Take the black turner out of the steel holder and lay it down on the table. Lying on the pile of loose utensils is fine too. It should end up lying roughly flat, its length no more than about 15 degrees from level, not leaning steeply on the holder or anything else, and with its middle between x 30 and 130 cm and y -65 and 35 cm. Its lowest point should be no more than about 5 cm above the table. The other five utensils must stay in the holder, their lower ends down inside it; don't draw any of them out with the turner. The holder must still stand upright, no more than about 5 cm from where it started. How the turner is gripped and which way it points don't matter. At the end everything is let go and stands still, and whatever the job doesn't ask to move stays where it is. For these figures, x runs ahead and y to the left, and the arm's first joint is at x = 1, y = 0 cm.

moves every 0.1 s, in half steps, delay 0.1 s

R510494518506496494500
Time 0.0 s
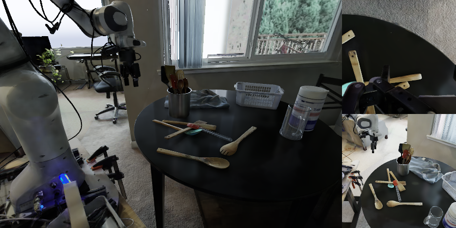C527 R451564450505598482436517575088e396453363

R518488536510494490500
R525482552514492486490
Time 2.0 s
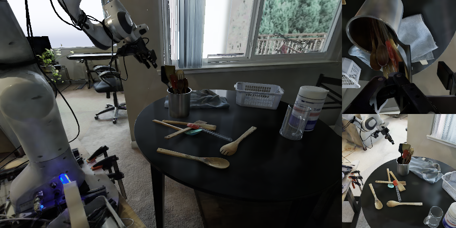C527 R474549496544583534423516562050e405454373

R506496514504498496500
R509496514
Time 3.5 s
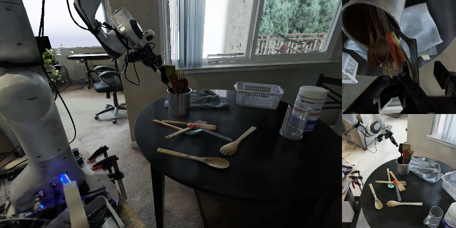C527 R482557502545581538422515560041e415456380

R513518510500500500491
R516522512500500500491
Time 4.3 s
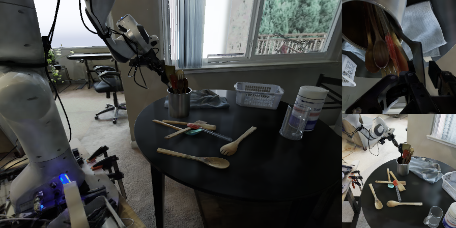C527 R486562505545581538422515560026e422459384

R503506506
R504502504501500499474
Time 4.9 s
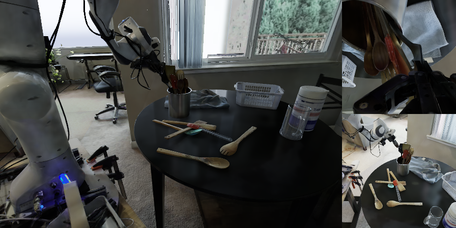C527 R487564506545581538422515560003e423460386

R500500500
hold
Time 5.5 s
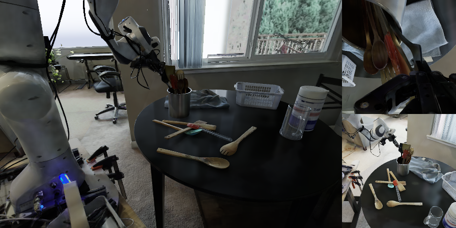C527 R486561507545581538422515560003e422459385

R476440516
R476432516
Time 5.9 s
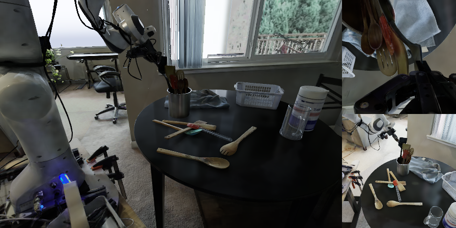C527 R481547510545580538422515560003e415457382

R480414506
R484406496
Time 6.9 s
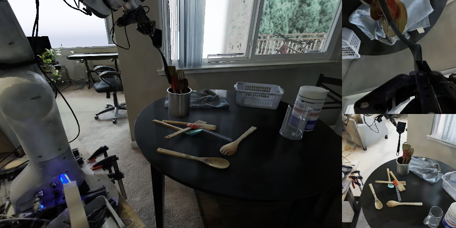C527 R476514509545581538422515560003e404454374

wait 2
R516506498497494497497
R530512498493488493497
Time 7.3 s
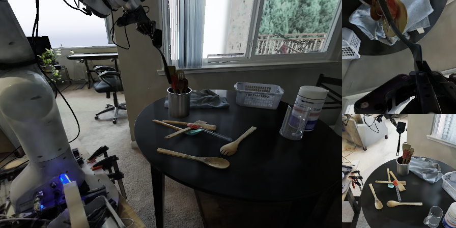C527 R477514509545581538421517559003e405454374

R545518499491486492497
R550518500491484489497
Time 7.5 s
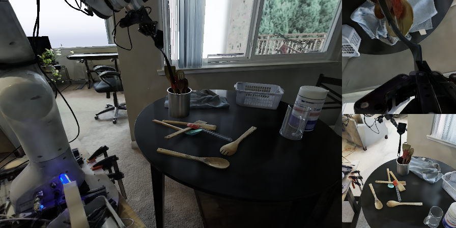C527 R482517509546581537418521554003e406454375

R559518499488480486497
R564522497487478485497
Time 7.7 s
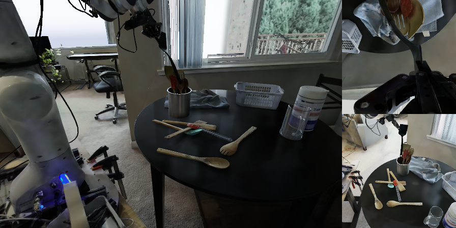C527 R487518508547580537416528546003e409455376

R544516500491486492497
R542516502493486490497
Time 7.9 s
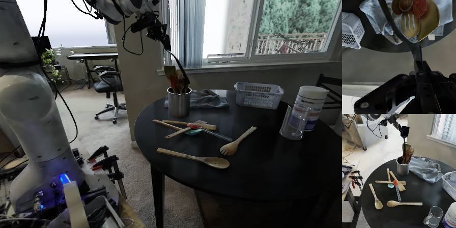C527 R493521508548580537414532540003e411455377

R551516499487480485497
R555518497490484488497
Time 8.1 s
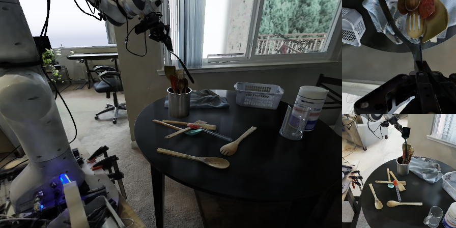C527 R498522507549579536414539532003e414456379

R557520502490482490497
R555518500486478486497
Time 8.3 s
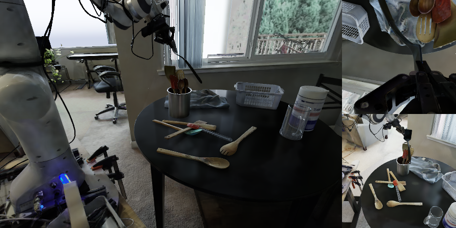C527 R503525507550579537413543525003e417457380

R551516499490484488497
R554522499491484489497
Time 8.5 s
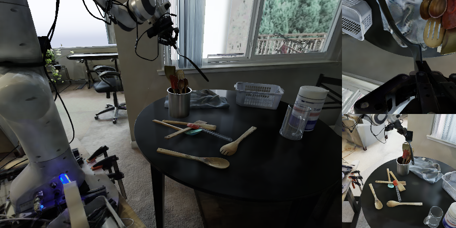C527 R510527506551578536414548517003e420458381

R555524497488478486497
R551518496491482489497
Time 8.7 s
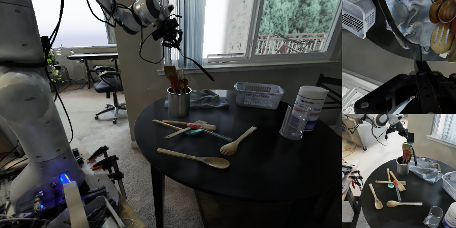C527 R515529506552577536416553508003e423459383

R551528496493484490497
R548532493488482489497
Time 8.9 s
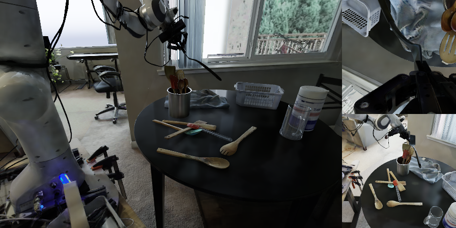C527 R520532505552577537417556501003e426460384

R548530490491486489497
R546536492493486490497
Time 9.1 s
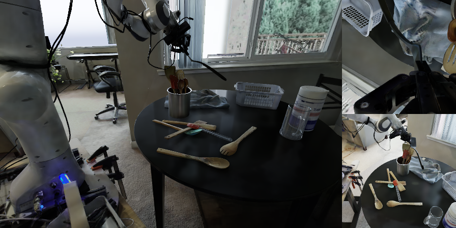C527 R525536504553576537420559494003e429461385

R542540488493486490497
R545542485493486490497
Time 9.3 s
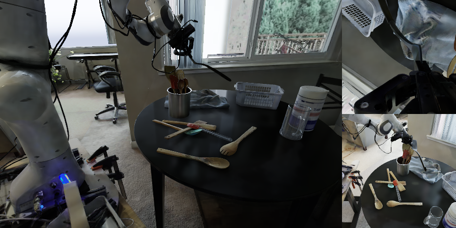C527 R529540502554576537422561488003e432463385

R543546483494488492497
R538548484493488493497
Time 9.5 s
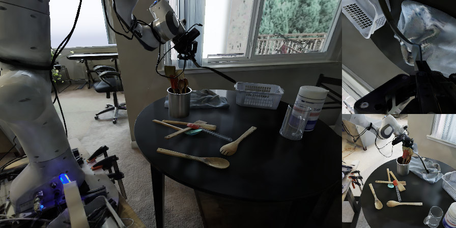C527 R534545500554575538425564482003e435464386

R539550482494488492497
R527528489497492494497
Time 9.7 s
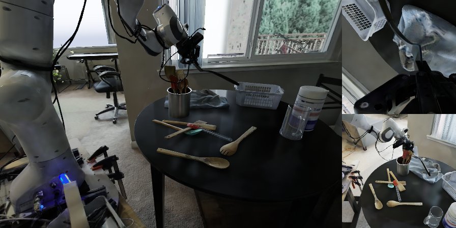C527 R538550498555575538427565477003e438466387

R525530488497492494497
R527538484494490494497
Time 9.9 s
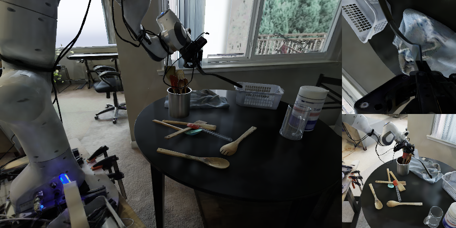C527 R540553497555574539429566474003e441467387

R539558476496490493497
R529542487498492496497
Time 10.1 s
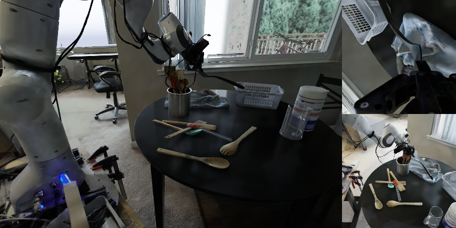C527 R544559494555574539432567470003e443469388

R525532491497494494497
R527538487493492493497
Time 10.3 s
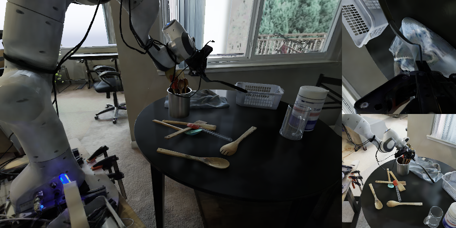C527 R546562493555573539434567468003e446471389

R538558478493490493497
R529542487498492496497
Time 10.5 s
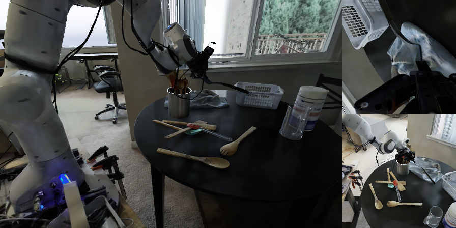C527 R550569490556574539436568463003e448474390

R527532489497492494497
R528538485496490493497
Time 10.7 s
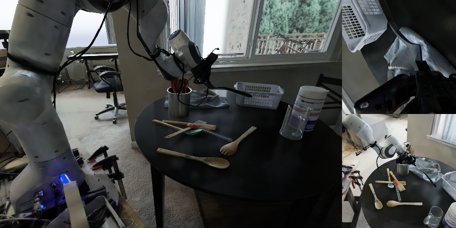C527 R552572489556573539439568460003e451476390

R538558478496490493497
R527540487498492496497
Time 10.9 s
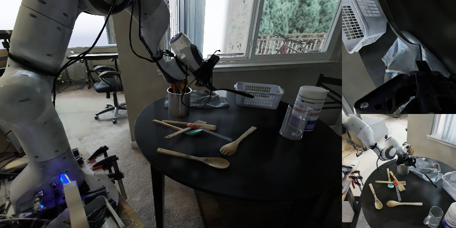C527 R556578486556572540442569456003e454479392

R522532491497494494497
R524538490494492494497
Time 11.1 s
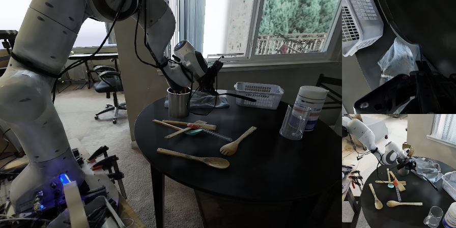C527 R558581485557572540444569454003e456482393

R534560482496492496497
R536564482498492496497
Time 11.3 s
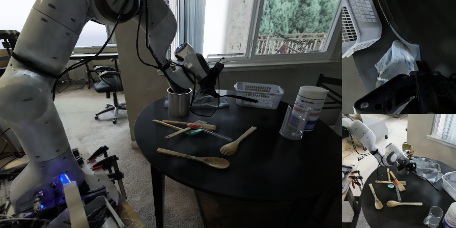C527 R561588483556572540447569451003e458486395

R532554484497492494497
R521542492498494496497
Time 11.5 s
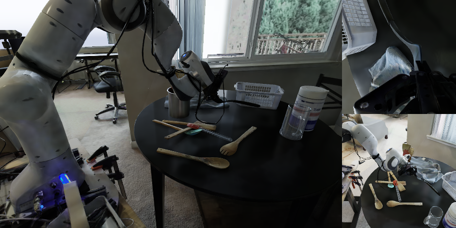C527 R565593480557572541450569448003e461490397

R517538494500496497497
R515534493500496497497
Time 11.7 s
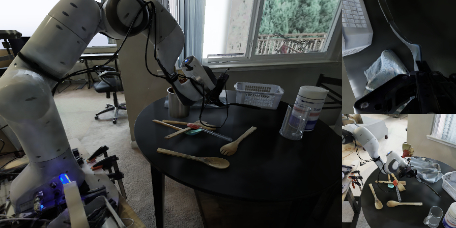C527 R567597479557571541451570447003e462494399

R511534497
R508522500
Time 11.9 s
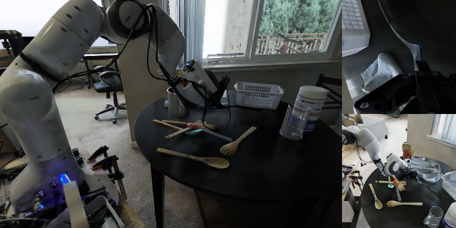C527 R568601479557571542452569446003e463497401

R507516498499500499497
R504514498
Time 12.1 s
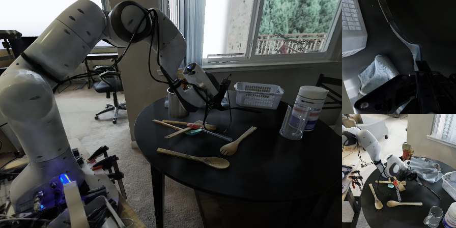C527 R569603478557571541452569446003e463499402

R503518500
R503518500
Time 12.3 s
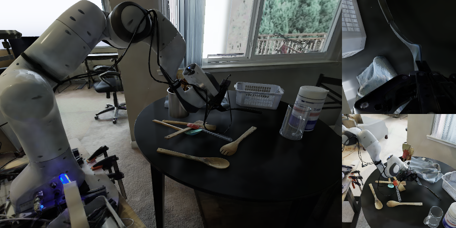C527 R569605478557571541453569446003e463500403

R504512498
R503510500
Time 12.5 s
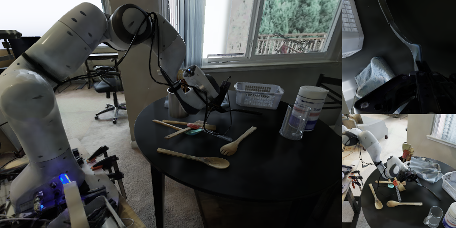C527 R569606478557571541453569446003e463501404

R501512501
R500516500
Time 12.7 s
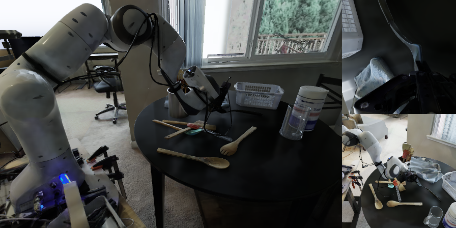C527 R569607478557571541453569446003e463502404

R500512500
R500508500
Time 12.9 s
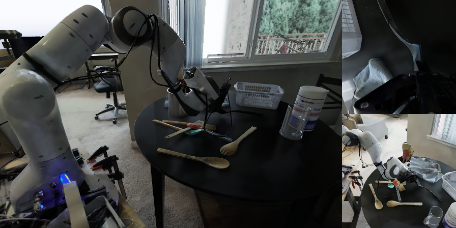C527 R569608478557571541453569446003e463503405

hold
hold
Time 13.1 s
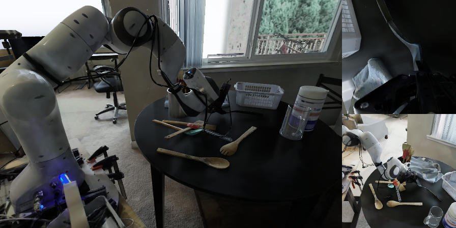C527 R569608478557571541453569446003e463503405

hold
R499502499500498500530
R499502499500498500530
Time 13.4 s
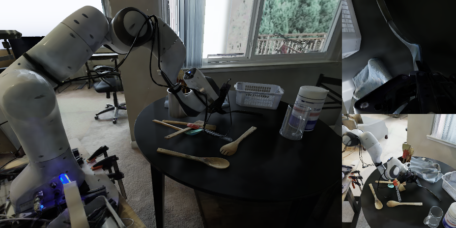C527 R569608478557571541453569446004e463503405

R494498489501500501529
R491494478500500500520
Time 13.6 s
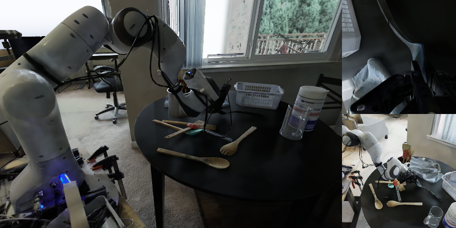C527 R569608477557571542453570446022e463503405

R484476465500500500516
R481460462500500500507
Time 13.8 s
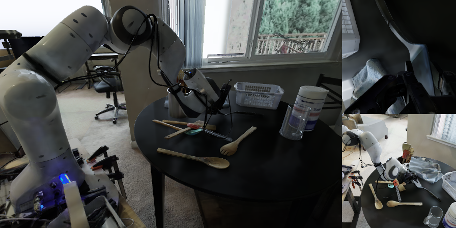C527 R568607474557571542453570446033e461501406

R481432462500500500515
R482416464499500499510
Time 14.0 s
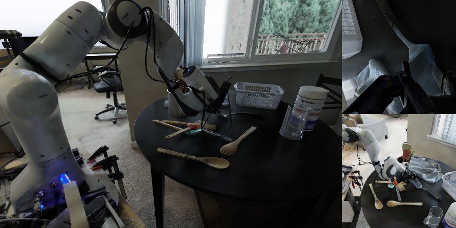C527 R567600470557571542453570446040e459495404

R485412472500500500518
R487420476499500501510e502428402
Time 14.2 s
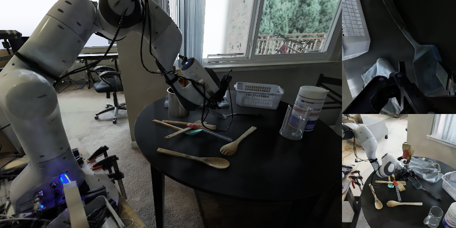C527 R565590467558570542453570447049e457487398

R493448485499498501538e512452409
R494466486499498501530
